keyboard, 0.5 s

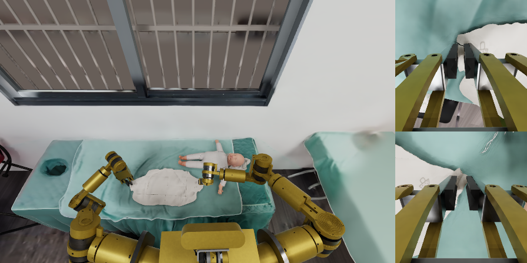R 65 1252 531, 0 93 37, 100 -1 2, 14. L -466 1246 513, 0 100 0, 93 1 36, 8. Camera 1286, 1 78 62, 100 -1 0

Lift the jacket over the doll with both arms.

R> d6 r26 w1 x14 L> d6 r23 s1 x8
